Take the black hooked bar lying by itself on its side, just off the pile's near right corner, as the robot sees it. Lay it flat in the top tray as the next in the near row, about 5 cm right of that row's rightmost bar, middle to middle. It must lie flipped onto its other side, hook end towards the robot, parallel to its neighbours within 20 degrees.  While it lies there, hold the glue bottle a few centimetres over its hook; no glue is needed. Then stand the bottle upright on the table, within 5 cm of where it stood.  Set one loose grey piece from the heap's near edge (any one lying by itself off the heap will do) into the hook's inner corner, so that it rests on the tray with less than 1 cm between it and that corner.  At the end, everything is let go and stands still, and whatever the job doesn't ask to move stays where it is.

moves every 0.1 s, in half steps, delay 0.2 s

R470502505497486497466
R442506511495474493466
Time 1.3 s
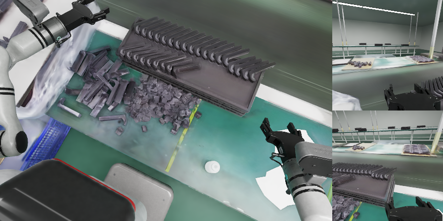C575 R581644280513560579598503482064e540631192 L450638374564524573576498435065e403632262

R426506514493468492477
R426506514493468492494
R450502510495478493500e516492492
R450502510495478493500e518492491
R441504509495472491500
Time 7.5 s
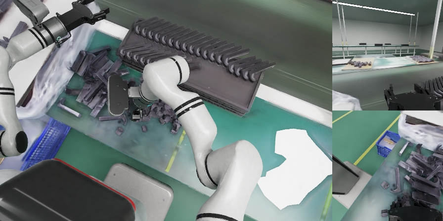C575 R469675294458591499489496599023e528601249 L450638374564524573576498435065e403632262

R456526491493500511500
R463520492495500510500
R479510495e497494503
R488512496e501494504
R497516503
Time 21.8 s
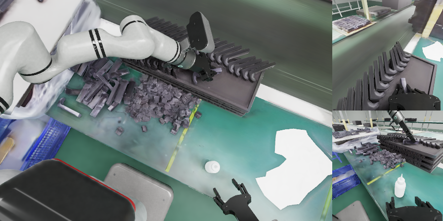C575 R549671236468564570591500542060e544596142 L542659326566574511517500401012e438591299

hold
hold
L500500500500502500516
L500500500501500502516
L500500500501500502514
hold
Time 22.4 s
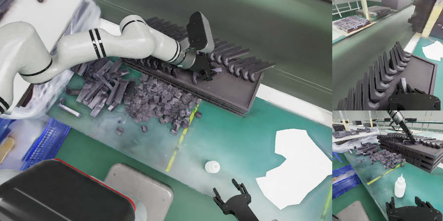C575 R549671236468564570591500542060e544596142 L542659326566574511516500401019e438591299

hold
hold
hold
R495504515 L490472502
R488508530 L480444503
R490504525 L483456511
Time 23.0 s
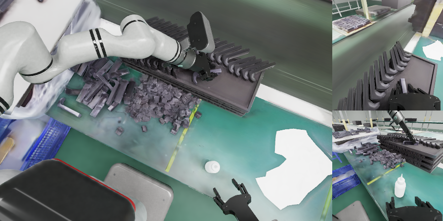C575 R548672236468564570591500542060e544596142 L542658326566575510516500401027e438591299

R492504520 L464470513
R492506520 L446468505
R488506526 L433460514
R494504517 L455476517
R495504515 L455480512
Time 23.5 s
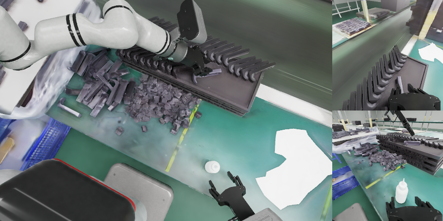C575 R546673242468564570591500542060e546598144 L534647325566574510515500401027e429586304

R495508517 L444476504
R492508520 L429470511
R495506515 L447480513
R494506513 L448480510
R495510515 L440474505
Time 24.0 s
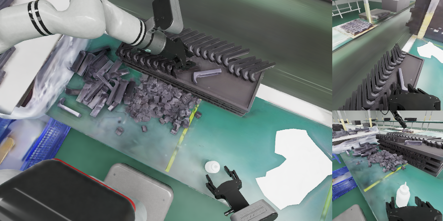C575 R544675246468564570591500542060e547601146 L521641327566575510515500401027e415582307

R494510517 L433470510e437496497
R496508512 L448480510e456500495
R497508510 L458488507
R499508509 L461488504
R499508509 L463486505
